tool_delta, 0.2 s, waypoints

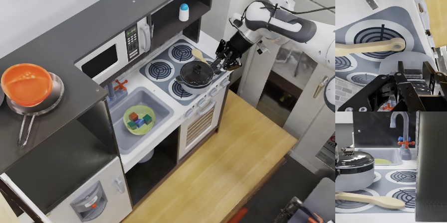R 184 977 869, -58 79 -21, 35 0 -94, 32. Camera 1031, 0 82 57, 100 0 0

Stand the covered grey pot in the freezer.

R493509487500500500468
